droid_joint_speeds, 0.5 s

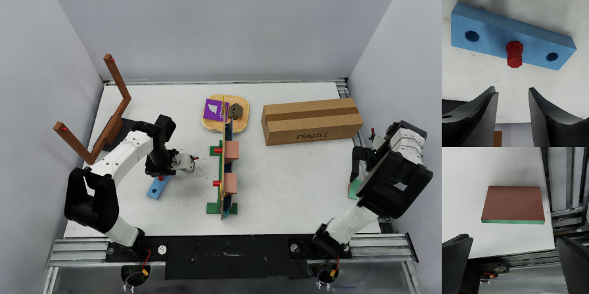R joints -39 100 74 -65 0 -21, 210 -492 77, 0 0 -100, -30 -96 -1, 89. L joints -20 91 67 -67 1 74, 258 251 93, -1 1 -100, -100 6 1, 35. Camera -161 5 959, 51 1 -86, -1 -100 -2

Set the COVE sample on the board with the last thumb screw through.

[0.00, 0.04, -0.15, 0.23, 0.00, 0.00, 0.00, -0.01, 0.02, -0.19, 0.27, 0.00, -0.06, 0.61]
